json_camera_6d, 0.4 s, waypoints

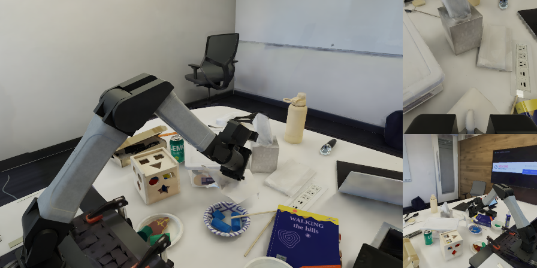R 123 147 850, 43 28 86, 83 26 -50, 7. Camera 656, -2 -90 -45
{"arm": {"position": [0.123, 0.147, 0.850], "rotation": [0.359, -0.925, 0.122, 0.830, 0.257, -0.495], "gripper": 0.007}}

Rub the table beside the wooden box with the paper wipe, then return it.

{"arm": {"position": [0.155, 0.132, 0.875], "rotation": [0.259, -0.962, 0.082, 0.881, 0.200, -0.429], "gripper": 0.000}}
